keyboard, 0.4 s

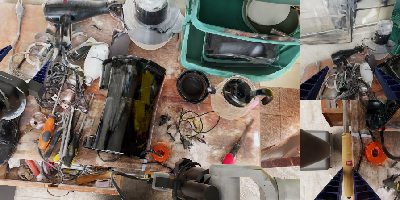R 62 921 -4, -42 90 9, 10 -6 99, 21. L -302 666 285, 35 30 89, 93 4 -38, 103. Camera 951, 0 97 25, 100 0 0

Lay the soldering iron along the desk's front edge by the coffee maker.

R> a1 x13
